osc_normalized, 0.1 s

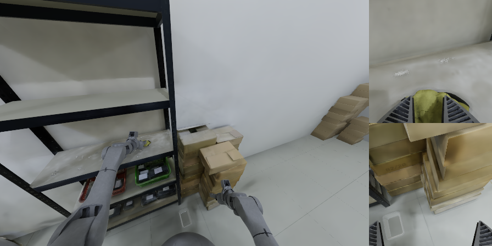R 435 -225 -219, 48 0 -88, -1 -100 0, 119. L 733 375 29, 82 2 -57, 2 -100 -1, 36. Base. Camera 58 25 636, 85 0 -53, 0 -100 0

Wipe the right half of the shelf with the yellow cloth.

[0.000, 0.000, 0.000, 0.000, 0.000, 0.000, -0.98, 0.007, -0.035, 0.000, 0.000, 0.000, 0.000, 0.41, 0.000, 0.000, 0.000]
